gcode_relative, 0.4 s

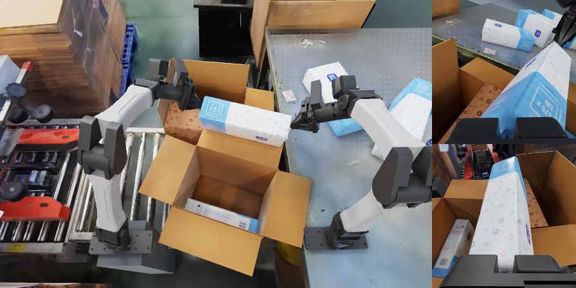R 342 -227 475, 17 83 -54, 97 -23 -5, 0. L 442 90 463, 14 -90 -41, -92 -27 28, 0. Camera -122 46 1212, 48 -1 -88, -2 -100 0

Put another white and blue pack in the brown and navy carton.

T1 G91 G1 X-45.8 Y12.1 Z-24.3 A1.9 B12.5 C2.2 S0.0
T2 G91 G1 X-52.3 Y20.7 Z-16.2 A2.2 B16.1 C1.5 S0.0
